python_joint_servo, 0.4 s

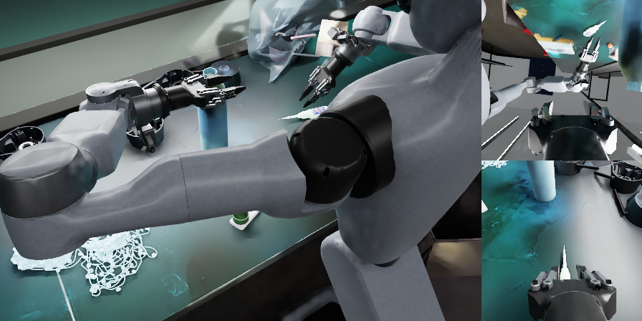R joints -12 28 -28 89 29 -27 -61, 503 -220 64, 19 57 -80, 95 -31 1, 35. L joints 139 17 -89 -99 92 12 -67, 396 102 314, -3 -100 -9, 99 -2 -13, 62. Camera -267 507 849, 59 -38 -71, -54 -84 0
right.servo_j([-0.209, 0.486, -0.495, 1.555, 0.501, -0.466, -1.067])
right.gripper.move(0.035)
left.servo_j([2.427, 0.294, -1.548, -1.727, 1.597, 0.216, -1.161])
left.gripper.move(0.062)

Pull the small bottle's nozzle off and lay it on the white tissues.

right.servo_j([-0.231, 0.540, -0.518, 1.534, 0.479, -0.459, -1.025])
right.gripper.move(0.026)
left.gripper.move(0.061)
